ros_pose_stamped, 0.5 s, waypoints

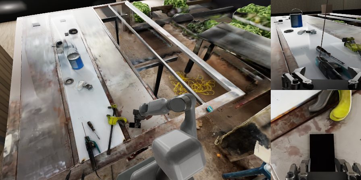R 475 -80 13, 13 22 -97, 86 -51 0, 51. L 293 447 143, 89 -38 -24, -40 -92 0, 89. Camera -13 156 1178, 58 -28 -77, -44 -90 0
right_pose: {position: {x: 0.4746, y: -0.0796, z: 0.0134}, orientation: {x: -0.862, y: -0.491, z: -0.112, w: 0.063}}
right_gripper: {position: 0.0513}
left_pose: {position: {x: 0.2931, y: 0.4474, z: 0.1429}, orientation: {x: 0.771, y: -0.161, z: 0.603, w: 0.123}}
left_gripper: {position: 0.0894}

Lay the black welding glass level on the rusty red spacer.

right_pose: {position: {x: 0.4745, y: -0.0797, z: 0.0114}, orientation: {x: -0.862, y: -0.490, z: -0.112, w: 0.063}}
right_gripper: {position: 0.0663}
